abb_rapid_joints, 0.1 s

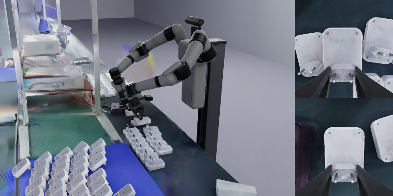R joints -55 29 -66 -73 -21 -50 -79, 389 -81 71, -32 3 -95, 12 99 0, 34. L joints -54 31 -66 -78 -23 -53 -79, 369 76 73, -32 -2 -95, -2 100 -1, 34. Camera 911 1703 818, -32 -88 -34, -94 34 0
T_ROB_R: MoveAbsJ [-55.0,29.1,-66.0,-72.9,-21.1,-50.4,-79.1], vmax, fine, tool0;
T_ROB_R: g_MoveTo 34.1;
T_ROB_L: MoveAbsJ [-54.0,30.5,-66.2,-77.8,-22.5,-52.7,-79.3], vmax, fine, tool0;
T_ROB_L: g_MoveTo 34.2;

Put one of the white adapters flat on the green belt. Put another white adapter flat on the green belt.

T_ROB_R: MoveAbsJ [-55.0,29.1,-66.0,-72.8,-21.0,-50.4,-79.1], vmax, fine, tool0;
T_ROB_R: g_MoveTo 0.0;
T_ROB_L: MoveAbsJ [-54.3,30.5,-66.7,-77.9,-22.1,-52.1,-80.3], vmax, fine, tool0;
T_ROB_L: g_MoveTo 0.0;
